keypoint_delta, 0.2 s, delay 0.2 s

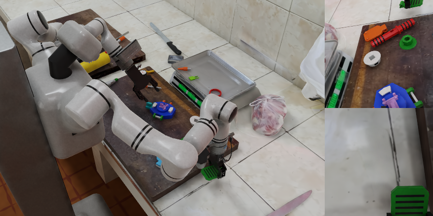R 183 943 703, 8 99 13, -45 -8 89, 49. L -44 879 1025, 61 73 -29, -68 31 -66, 59. Camera 1010, 0 68 73, 100 0 0

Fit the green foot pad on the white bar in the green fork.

R486479543452503516489496500 L501500501487530550509473451
